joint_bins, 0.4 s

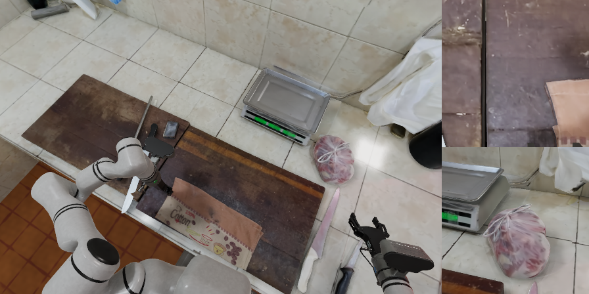R joints 8 112 -50 -114 -129 -85 152, 435 -318 175, 79 22 -57, 28 -96 2, 62. L joints -18 -73 93 116 110 109 -219, 230 319 78, 0 -1 -100, 1 -100 1, 43. Camera 130 24 927, 38 20 -90, 47 -88 0

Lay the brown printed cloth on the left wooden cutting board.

128 128 128 128 128 128 128 255 128 131 136 137 125 123 117 176
